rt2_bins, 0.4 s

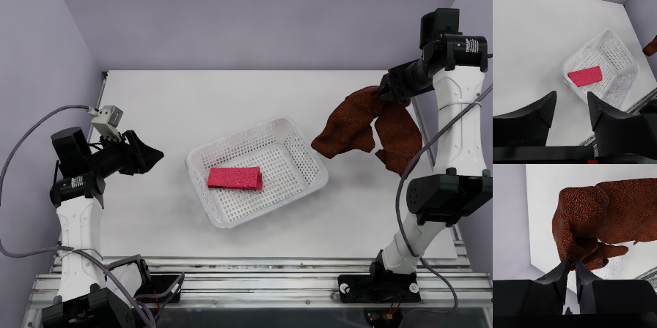R 399 -298 315, 46 -2 -89, -85 -30 -44, 10. L 280 268 235, 76 -53 -39, -35 -83 44, 45. Camera -166 32 953, 50 0 -87, 0 -100 0

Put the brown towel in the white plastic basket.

0 116 165 134 132 127 149 255 128 128 128 128 128 128 115
